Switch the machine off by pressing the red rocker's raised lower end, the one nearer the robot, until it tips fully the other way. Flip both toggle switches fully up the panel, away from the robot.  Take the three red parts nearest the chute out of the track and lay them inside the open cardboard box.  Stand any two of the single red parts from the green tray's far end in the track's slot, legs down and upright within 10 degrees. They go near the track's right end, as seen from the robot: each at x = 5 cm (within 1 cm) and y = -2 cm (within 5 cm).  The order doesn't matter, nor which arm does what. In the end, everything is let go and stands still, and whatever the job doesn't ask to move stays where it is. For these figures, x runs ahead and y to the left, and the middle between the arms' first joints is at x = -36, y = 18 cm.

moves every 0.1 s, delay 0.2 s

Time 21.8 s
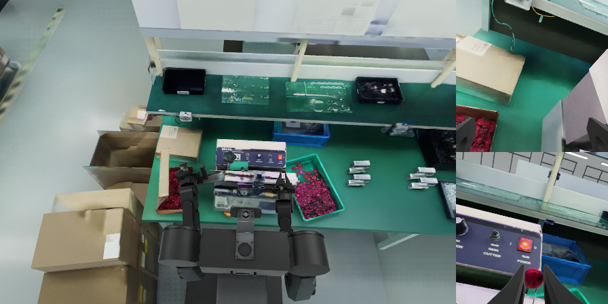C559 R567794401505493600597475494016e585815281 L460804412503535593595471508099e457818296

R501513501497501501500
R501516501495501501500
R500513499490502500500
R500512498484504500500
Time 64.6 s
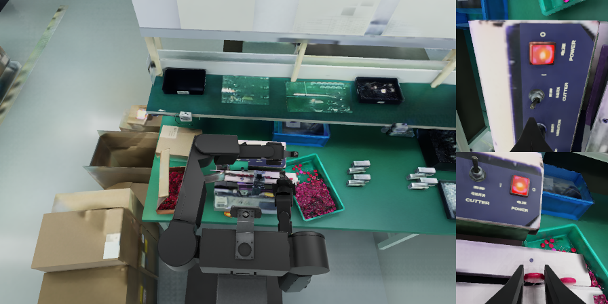C559 R570804399518544588597475493018e578817288 L553790421501588547497547412000e480718387

R501505499
R501505499
R501504500
R501504500
R501505499
R501505499
R501504500
R501504500
R501504499
R501505499499500500514
R501504500499500500511
R501502499499500500507
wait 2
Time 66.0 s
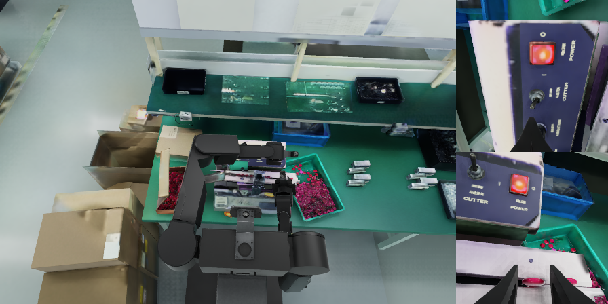C559 R570805399518544588597475493028e578817288 L553790421501588547497547412000e480718387

hold
R500498498
R500497496
R499491491
R499487486
R502475484
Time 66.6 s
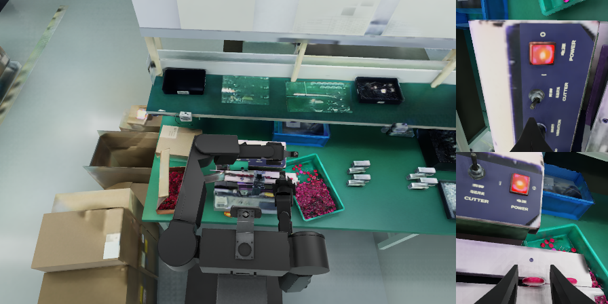C559 R570805399518545587597475493028e579817288 L553790421501588547497547412000e480718387

R506466484
R513470479509499507500
R518481473515498513500
R526498465511500512500
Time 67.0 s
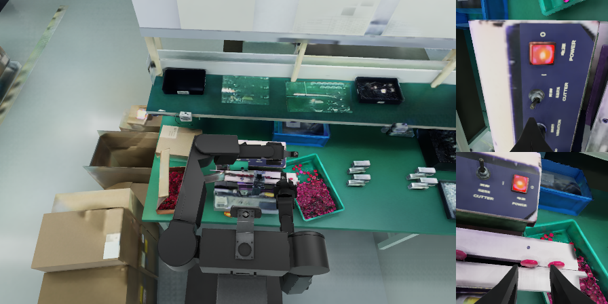C559 R569798394514545588598478496028e580816284 L553790421501588547497547412000e480718387

R524501467509499512500
R518494479507500508500
R515495485504501503500
R506493494504501502500
